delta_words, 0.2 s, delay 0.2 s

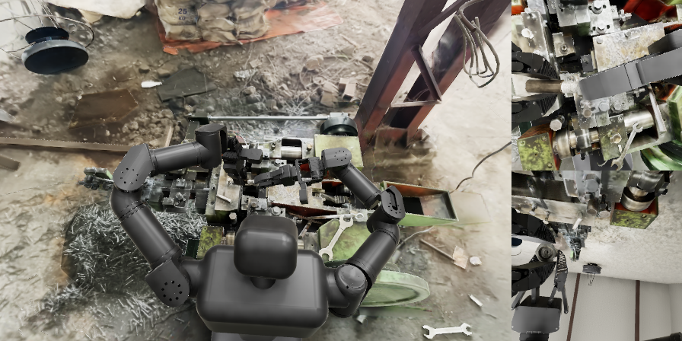R 23 1005 599, -95 31 -6, -30 -95 -10, 26. L -41 1019 615, 25 97 -8, -28 0 -96, 22. Camera 1173, 1 84 55, 100 -1 0

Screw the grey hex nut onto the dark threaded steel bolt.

R left 1 down 2 near 1 tipnear 17 cw 5 tipleft 6 close 26 L close 22
